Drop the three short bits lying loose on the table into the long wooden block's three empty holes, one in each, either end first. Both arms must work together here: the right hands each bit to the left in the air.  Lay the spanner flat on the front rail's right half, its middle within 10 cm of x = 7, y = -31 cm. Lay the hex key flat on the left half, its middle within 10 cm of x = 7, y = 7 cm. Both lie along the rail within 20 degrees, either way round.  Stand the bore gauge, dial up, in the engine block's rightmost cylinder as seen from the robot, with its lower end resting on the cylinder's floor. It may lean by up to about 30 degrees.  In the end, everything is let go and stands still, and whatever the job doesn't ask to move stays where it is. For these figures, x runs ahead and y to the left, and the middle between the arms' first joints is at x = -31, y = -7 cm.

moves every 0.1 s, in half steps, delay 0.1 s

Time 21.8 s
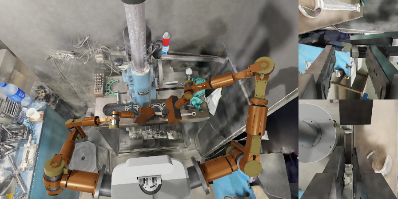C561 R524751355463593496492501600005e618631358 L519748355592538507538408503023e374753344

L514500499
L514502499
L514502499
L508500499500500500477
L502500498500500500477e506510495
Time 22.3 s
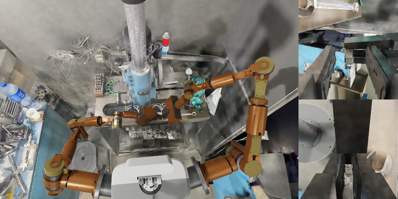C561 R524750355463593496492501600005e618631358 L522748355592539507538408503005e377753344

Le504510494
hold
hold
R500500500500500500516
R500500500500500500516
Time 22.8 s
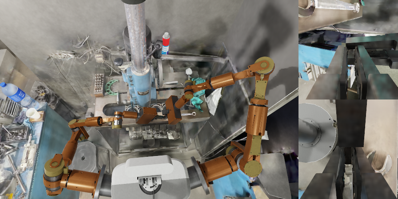C561 R525750355463593496492501600014e618631358 L522748355592539508538408503005e378754344

R502494500500500500505
R506492498
R514476503496502500500 L494488498
R519460508494502498500 L488474497
R527460512484508495500 L486470497
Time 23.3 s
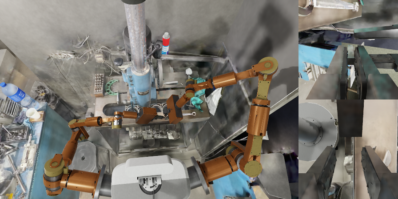C561 R527746356464593494492503600020e622631357 L522746354592538507538408502005e377754344

R533468511475514490500 L486472497
R533470511471516488500 L486472497
R535470509469516487500 L486472497e498496502
R535470509469516487500 L486472497e500498502
R535472509471514486500 L488472497
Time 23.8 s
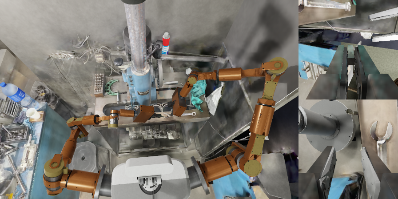C561 R537737358473593474508529595020e630635358 L517738354592538508538408503005e376750346

R535470509471516486500 L486472495
R533470511471516488500 L486472497
R519484508482508495500e511522511 L492486499
R504498504e507514507
hold
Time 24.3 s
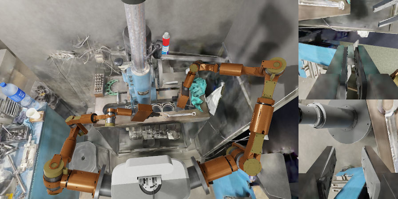C561 R543732360477589460519545587020e632638360 L516733353592538507538407502005e375748348

hold
hold
L496506500500500504496e498496502
L484522497499502514496e491478511
L464544493498504528496e478452522
L440560493497506540496e468426529
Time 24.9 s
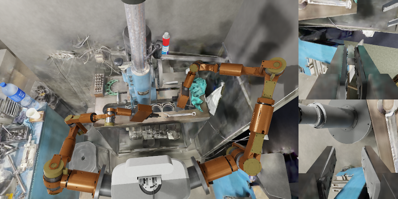C561 R543732360477589460519545587020e632639360 L512738352588548505548412503005e372741350

L414568495496506550496e461408533
L388566499495504558496e458394529
L362558497495504562496e454384524
L342540497493504562496e449380514
L330520492491502561496e450380504
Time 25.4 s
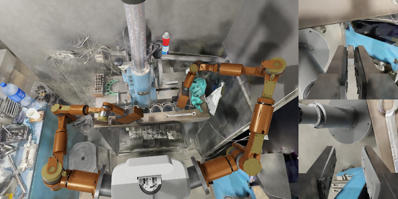C561 R543732360477589460519545587020e632639360 L479755350550586497586450504005e362716356

L326500488489500559496e452382496
L335484483490498553496e455392488
L353470478490498545496e459408483
L380466476489498537496e465426481
L411470481492498525496e475446484
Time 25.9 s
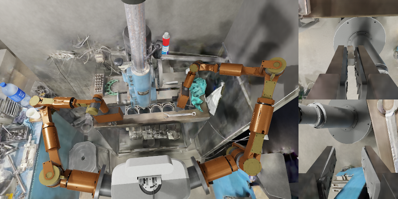C561 R543732360477589460519545587020e632639360 L438751344506599487600495508005e351691354

L451480488495498514496e483470489
L482492495e494488496
hold
hold
hold
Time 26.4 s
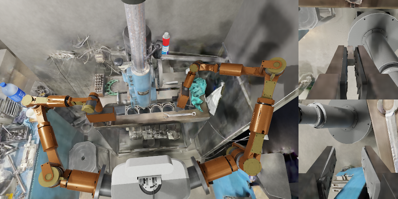C561 R543732360477589460519545587020e632639360 L431749343500599485600501509005e348685352

hold
L501498512e500500500
L504494545504502496496e500502500
L507488587506502495496e500504500
L500484620508500495496e504506502
L486480647510498495496e502508502
L467482662512498497496e504510502
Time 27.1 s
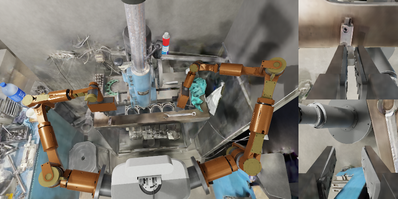C561 R543732360477589460519545587020e632639360 L431745368504600491600497507005e348686352

L447484662512500499496e504510502
L427486657510498501496e504510502
L412490639506496504496e504508502
L406496615504498506496e506508502
L413498589504498504496e502508502
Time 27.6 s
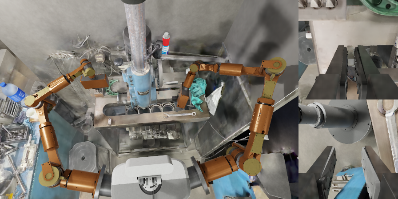C561 R543732360477589460519545587020e632639360 L410742408502600499600498507005e349688353

L429500560502498504496e502506500
L457502531e502504502
L485500513e502502500
hold
hold
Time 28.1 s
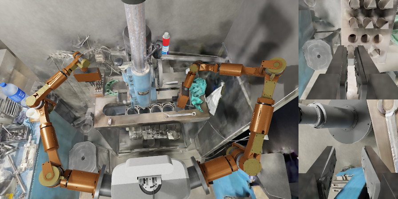C561 R543732360477589460519545587020e632639360 L400742416500600500600500508005e349690353

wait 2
L502508500
L504516500
L504512500
L502512500
L502514500
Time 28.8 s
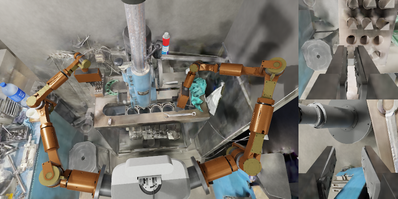C561 R543732360477589460519545587020e632639360 L401744416500600500600500508005e349691353

L502514500
L502510502
L502508500
L500508500
L500510500
